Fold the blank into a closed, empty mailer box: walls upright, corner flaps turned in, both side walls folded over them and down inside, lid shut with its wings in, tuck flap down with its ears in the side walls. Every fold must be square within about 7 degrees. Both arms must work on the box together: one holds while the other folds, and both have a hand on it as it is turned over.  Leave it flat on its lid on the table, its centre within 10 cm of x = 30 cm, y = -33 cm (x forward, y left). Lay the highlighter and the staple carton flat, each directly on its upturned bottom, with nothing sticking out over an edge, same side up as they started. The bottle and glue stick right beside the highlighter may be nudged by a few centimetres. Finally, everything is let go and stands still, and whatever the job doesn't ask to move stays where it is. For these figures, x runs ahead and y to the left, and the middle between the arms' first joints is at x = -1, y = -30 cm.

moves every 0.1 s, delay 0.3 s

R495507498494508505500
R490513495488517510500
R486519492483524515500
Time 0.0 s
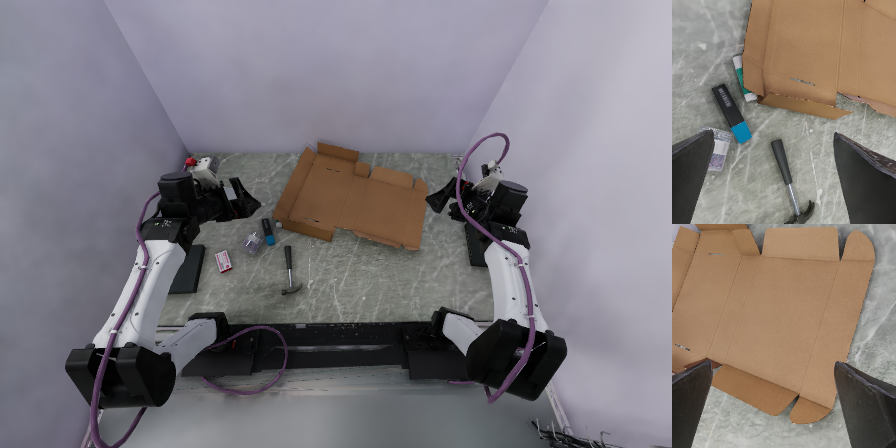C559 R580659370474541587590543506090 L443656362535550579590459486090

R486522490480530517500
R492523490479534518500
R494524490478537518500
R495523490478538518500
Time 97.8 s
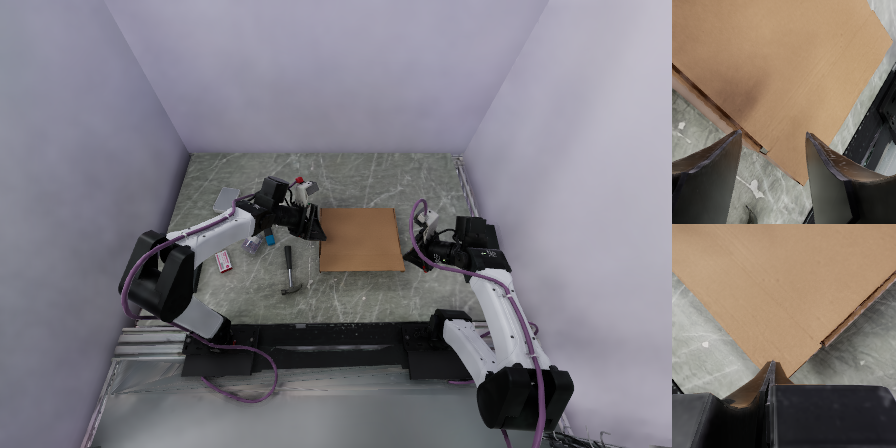C559 R551681335434560544564516575000 L497682356579558520558442443049

R480501514513506489500 L528506538501502506500
R480500516513506490500 L527506537501502506500
R480500517514507490500 L527507537500503506500
R479500518514507490500 L526508536500503506500
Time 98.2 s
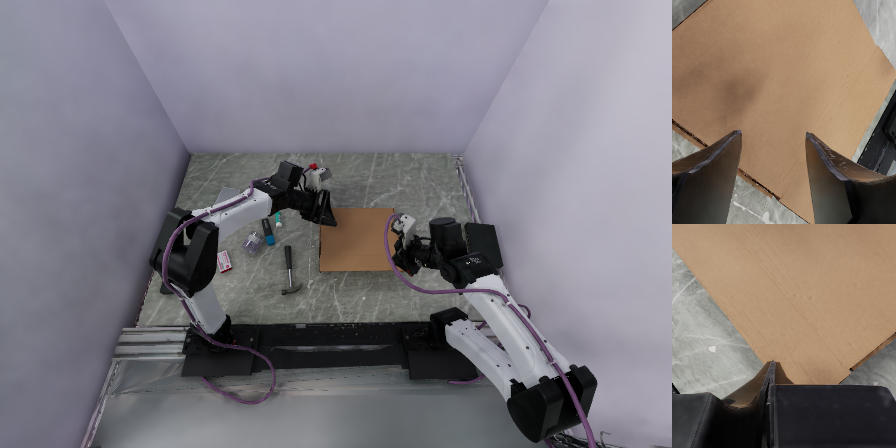C559 R542682333436564543559506580000 L504682367578560519557444441049

R477497518515506491500 L526508535499503506500
R477494519516506492500 L527510534499503507500
R475488520518505493500 L527511533499503507500
R475484521519505495500 L524511529499502507500
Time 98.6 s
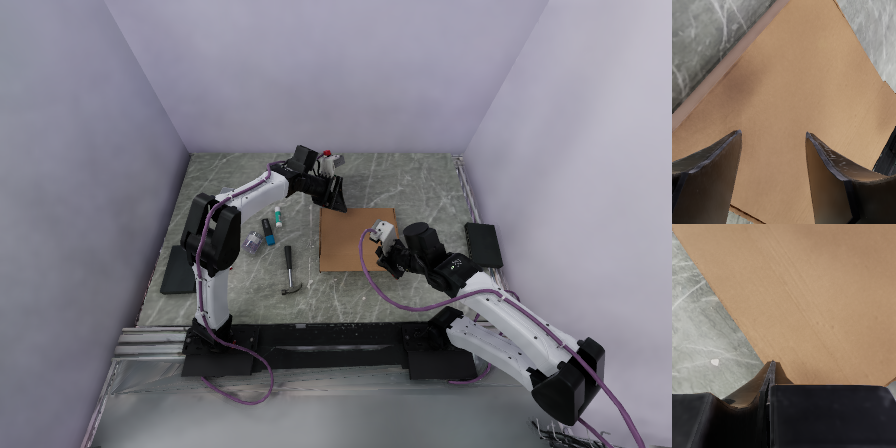C559 R533684331440568543553493584000 L512682380577561517557446438049

R475485521518505496500 L517524518498501507500
R477489520517506497500 L511536507497501507500
R483496519515507500500 L506547499497500506500
R488501517513508502500 L506552498498500505500
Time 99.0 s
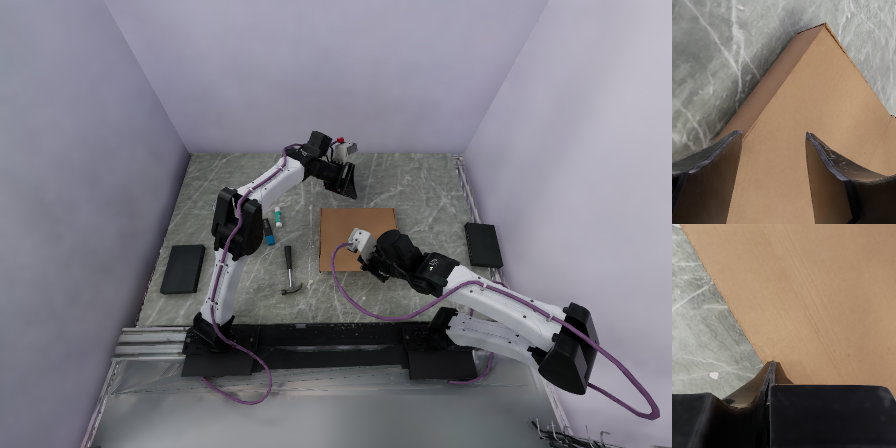C559 R525686331445571545546480587000 L520682392577562516556448435049

R495505517511509504500 L506546496500500503500
R499512513508508504500 L507539496
R501521509507508504500 L508526499503500501500
R500525508506507504500 L509514502504500501500
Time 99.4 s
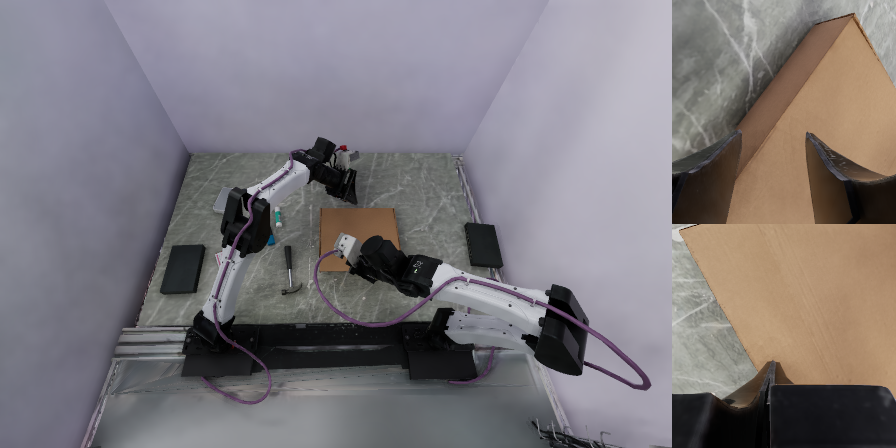C559 R520688332447569550543471585000 L520694391574567512558447438049

R498523509507507505500 L509505505505499500500
R497519513507507505500 L508506503504499501500
R496510516507507506500 L507506503503499501500
R496504517507507506500 L506506502503499502500
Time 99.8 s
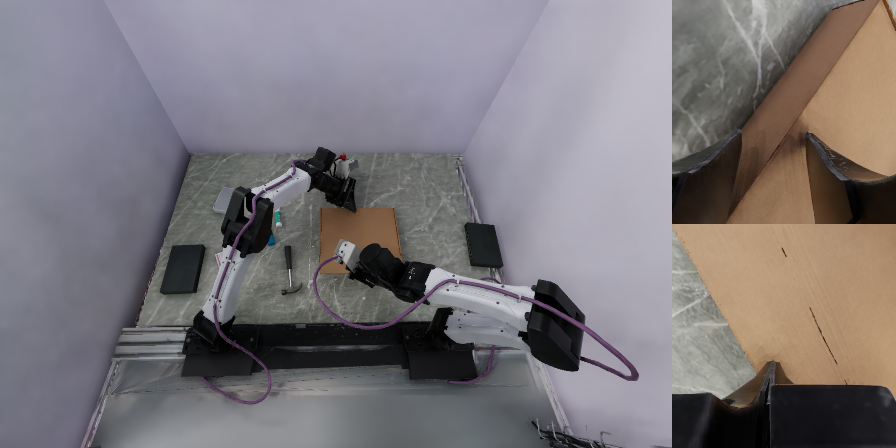C559 R521697331449570550543471585000 L520699390574567511558447438049

R497502518507507506500 L506506500502499502500
R499503518507507505500 L504506497
R501504519506506504500 L502506494
R501503519506506504500 L500506491
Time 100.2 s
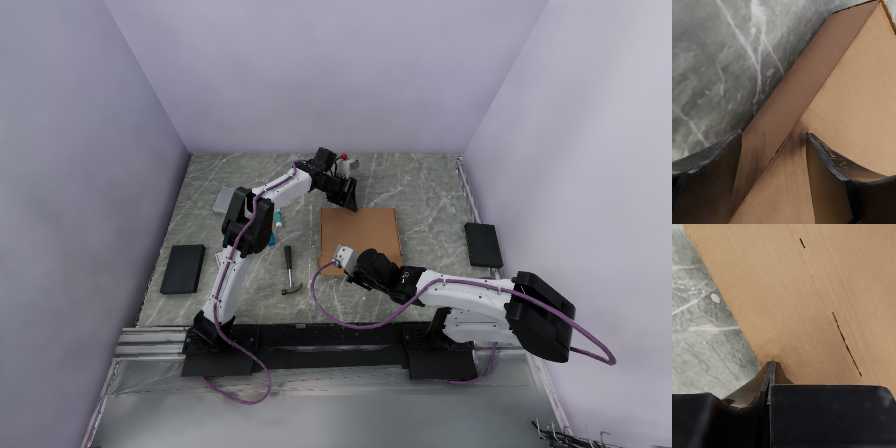C559 R519703332448569551544471585000 L521699391574566513557448436049

R501501521506505504500 L500507489
R500500520506504504500 L500507487498500502500
R500499520506503503500 L500507485497500503500
R500497519506503503500 L500508483496500503500
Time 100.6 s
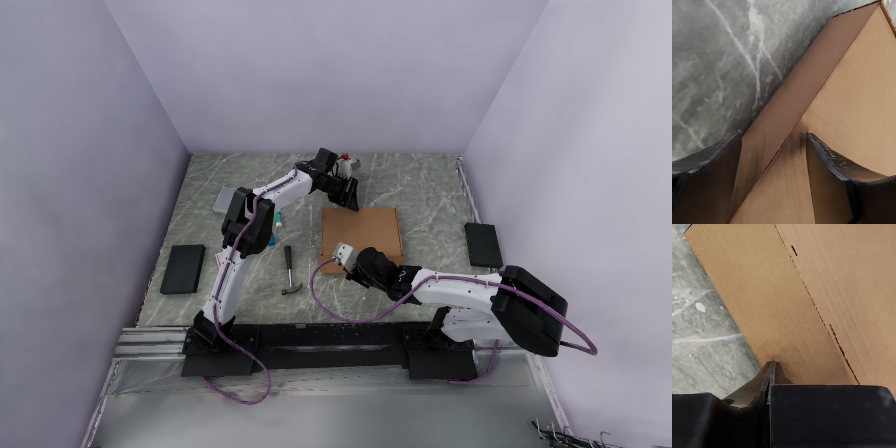C559 R520705335449569552546471584000 L522699391575565515557449435049

R500495517506503503500 L500508482495500503500
R499493518506503503500 L500508480495500503500
R498492518506503503500 L500509478494501504500
R498492519506503503500 L500509477494501504500
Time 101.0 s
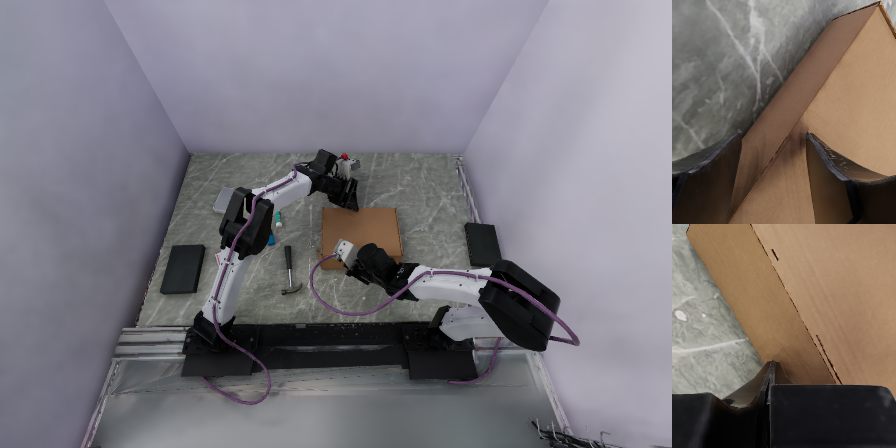C559 R520708339449568552547471583000 L522699391575564518557451434049

R497490517506503503500 L499509478493501504500
R495487516507503504500 L498509480493501504500
R495486515507503504500 L498509481493501504500
R495487514507503504500 L498509483493501504500
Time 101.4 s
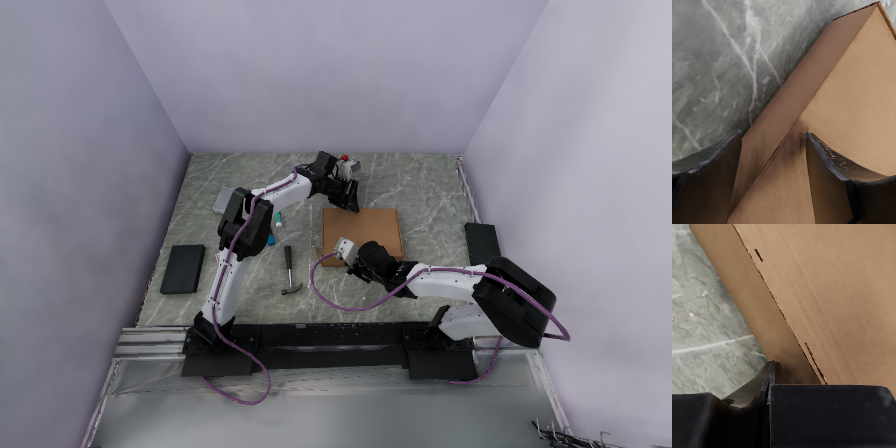C559 R521709340450569552547471584000 L522699390575564518557452434049

R496487514507503504500 L498509482493501504500
R496488514507504504500 L497509483493501504500
R497489513506504503500 L497509483493501504500
R498491510505503502500 L497509484493501504500
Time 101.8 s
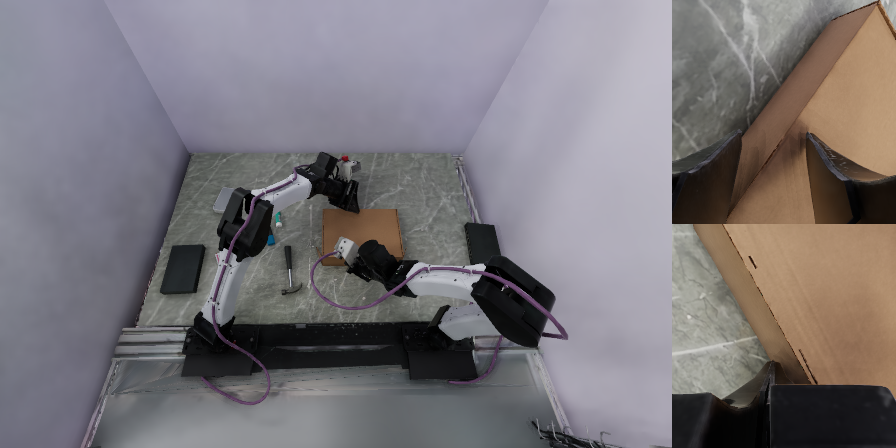C559 R521709341449569552546471584000 L522699389575564519557452434049

R499492510505503502500 L497509485493501503500
R499492509505503502500 L497509485493501503500
R499492509505503502500 L497509485493501503500
R499492509504503502500 L497508486494501503500
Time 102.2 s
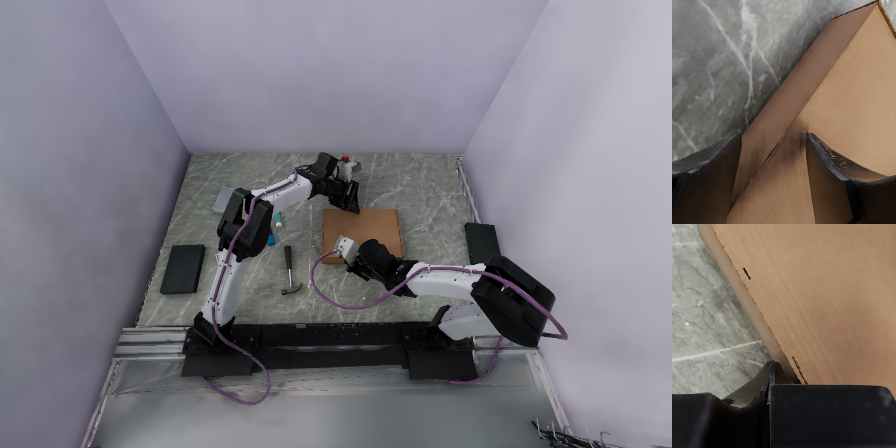C559 R520708342448567553547471583000 L523699389575564518558452434049

R499492508504503502500 L497508488495501503500
R499493507504502502500 L497507489495501503500
R499493507503502502500 L497508490495501503500
R499493507503502502500 L497507490495501502500
R499493504503502502500 L498506494495501502500
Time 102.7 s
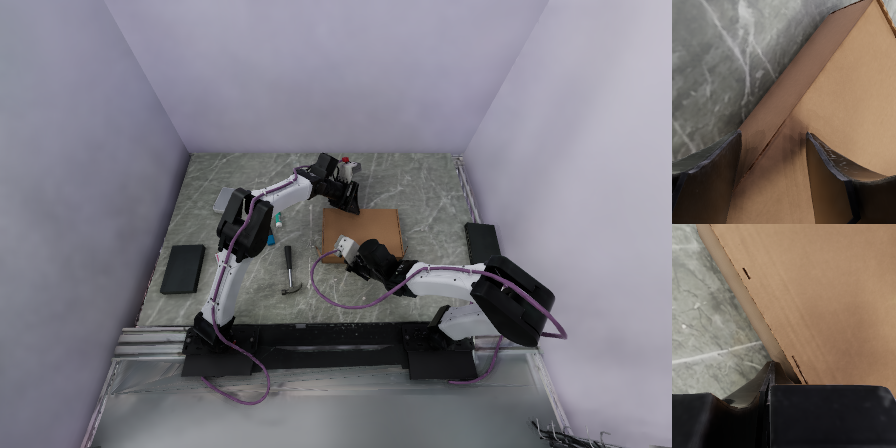C559 R520708342449567554548470583000 L523699388574564518558451435049

R500493501503502501500 L499506498495501502500
R500493498503502502500 L500505502495501502500
R500493495503502502500 L501504505495501502500
R499487485502501502500 L502497512495502501500
R500484474 L501489519496501500500
R502477474 L491471519498501499500
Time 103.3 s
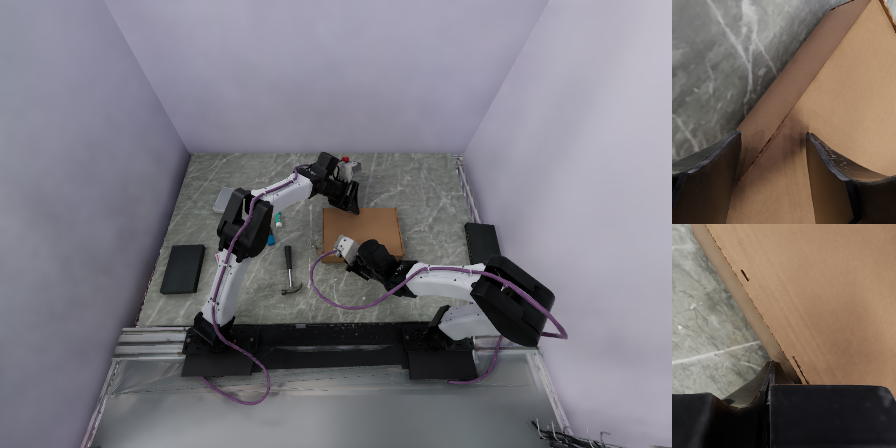C559 R520707343450566556548468581000 L522699388573566518559452435050

R507479474493498498500 L479453519500501497500
R513485477489498493500 L464450505507511494500
R514488478487497491500 L452451498514519490500
R518496479485497490500 L442456487520527487500
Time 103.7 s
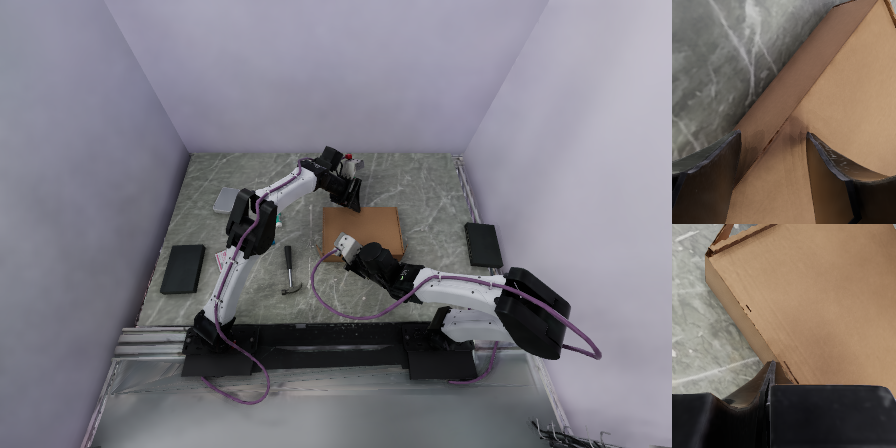C559 R517694342446554564554463576000 L523698389570571512561450438050

R521504481484497490500 L443452481525531484500
R527519487481499494500 L449450480528535482500
R529529491478499498500 L452454479529536481500
R529536494476499502500 L458463476529537482500
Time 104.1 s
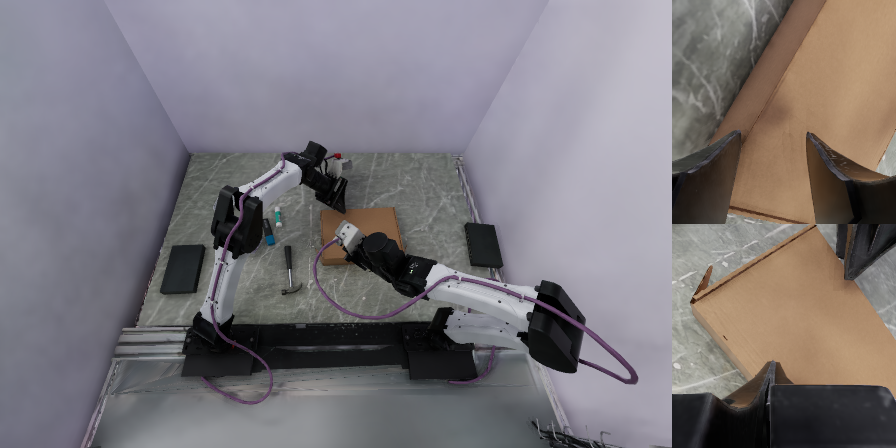C559 R516680344446551567556463574000 L508693384572570502551450430050

R525538494475498505500 L461473471527536482500
R521540491475497508500 L472483464525534483500
R517542490475496510500 L481490459524532483500
R514543490475495511500 L490496456523529483500
